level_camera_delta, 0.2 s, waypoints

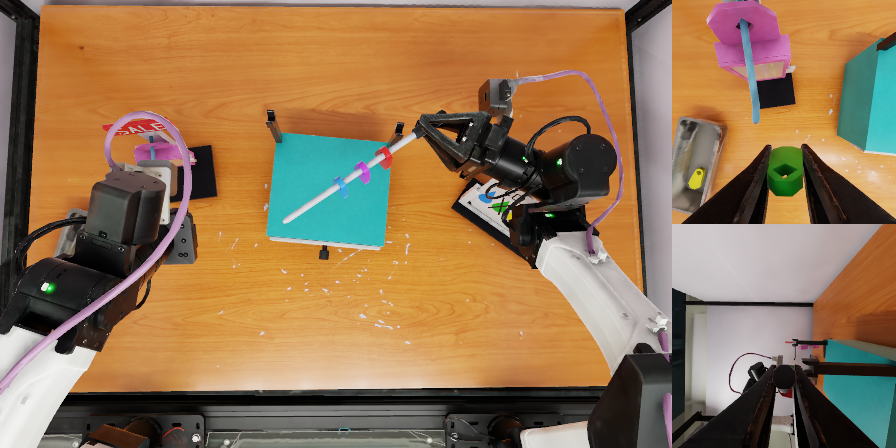R 131 541 176, -91 0 41, 0 100 -1, 14. L -223 608 55, -2 92 39, 100 1 2, 28. Camera 755, 2 100 8, 100 -2 0

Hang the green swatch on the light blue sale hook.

R500500500500500500486 L484495517506487500494
